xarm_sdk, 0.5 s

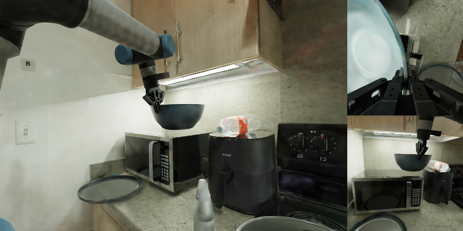R 619 167 416, 28 -5 -96, -94 17 -29, 5. Camera -27 -307 381, 86 51 0, 51 -86 -2
arm.set_servo_cartesian([619.2, 167.1, 416.2, -163.3, -0.1, -100.1])
arm.set_gripper_position(51)

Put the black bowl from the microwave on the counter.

arm.set_servo_cartesian([576.0, 146.7, 426.8, -162.9, -0.1, -100.0])
arm.set_gripper_position(1)
